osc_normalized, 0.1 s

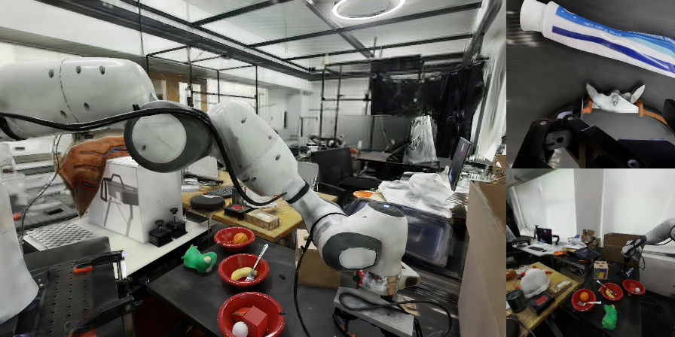R 664 -330 41, 3 4 -100, -34 94 3, 86. Camera 164 -563 564, 57 80 -21, 82 -58 1

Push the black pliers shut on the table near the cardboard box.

[0.001, 0.001, -0.025, 0.000, 0.000, 0.000, -0.93]
